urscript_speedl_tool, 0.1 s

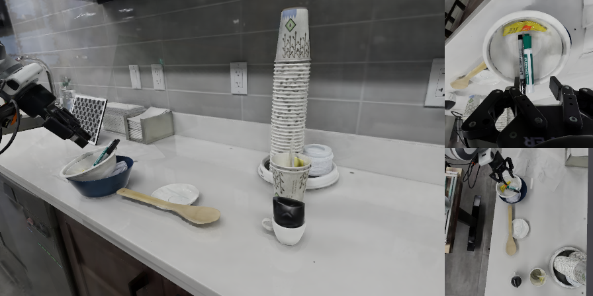R -376 200 668, 58 80 18, -30 0 95, 52. Camera 348, -1 34 94, 100 4 0

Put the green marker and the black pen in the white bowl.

speedl(in_tool([0.000, 0.000, 0.000, 0.00, 0.00, 0.00]), a=5)
rq_move(0)
